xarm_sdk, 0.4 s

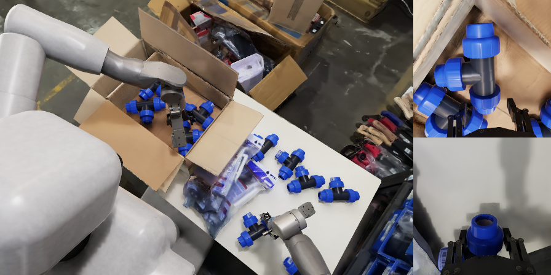R 238 -362 68, 0 0 -100, -53 -85 0, 55. L 381 88 214, 1 -2 -100, -60 80 -2, 63. Camera 108 -176 1058, 30 18 -94, 50 -86 0
right.set_servo_cartesian([237.6, -362.2, 68.1, 179.9, 0.1, -31.7])
right.set_gripper_position(646)
left.set_servo_cartesian([381.0, 88.4, 214.4, -178.9, -0.4, -143.0])
left.set_gripper_position(740)

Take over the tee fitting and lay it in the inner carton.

right.set_servo_cartesian([240.6, -362.5, 92.7, 180.1, -0.2, -31.6])
right.set_gripper_position(165)
left.set_servo_cartesian([382.5, 88.5, 237.2, -178.9, -0.4, -143.0])
left.set_gripper_position(849)
